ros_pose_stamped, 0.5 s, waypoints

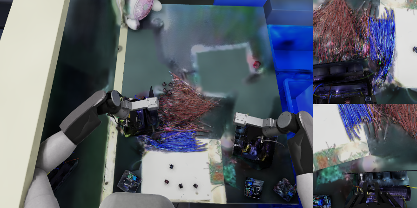R 399 -392 145, 9 30 -95, 96 -28 0, 14. L 457 53 121, 4 -37 -93, -99 -13 1, 15. Camera 77 -15 1195, 40 -1 -92, 2 -100 2
right_pose: {position: {x: 0.3993, y: -0.3924, z: 0.1450}, orientation: {x: -0.789, y: -0.594, z: -0.126, w: 0.096}}
right_gripper: {position: 0.0141}
left_pose: {position: {x: 0.4569, y: 0.0529, z: 0.1214}, orientation: {x: 0.738, y: -0.648, z: 0.141, w: 0.128}}
left_gripper: {position: 0.0151}

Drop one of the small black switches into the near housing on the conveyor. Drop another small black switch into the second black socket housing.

right_pose: {position: {x: 0.4215, y: -0.4497, z: 0.1514}, orientation: {x: -0.793, y: -0.592, z: -0.117, w: 0.085}}
right_gripper: {position: 0.0000}
left_pose: {position: {x: 0.5019, y: 0.0731, z: 0.1344}, orientation: {x: 0.754, y: -0.638, z: 0.119, w: 0.102}}
left_gripper: {position: 0.0000}
